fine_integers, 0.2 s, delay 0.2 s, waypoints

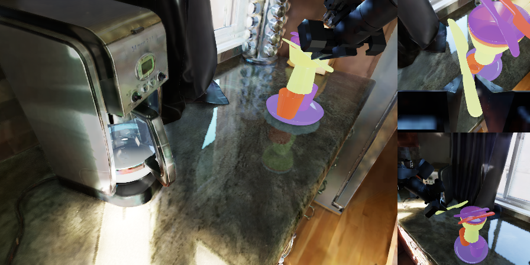R 342 -60 240, 56 -36 -74, -62 -78 -9, 16. Camera 188 545 427, 52 -60 -60, -75 -66 2
34208,-6047,23978,26264,-9626,10461,1583

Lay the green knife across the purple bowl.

34358,-6181,24412,26193,-9586,10491,1209
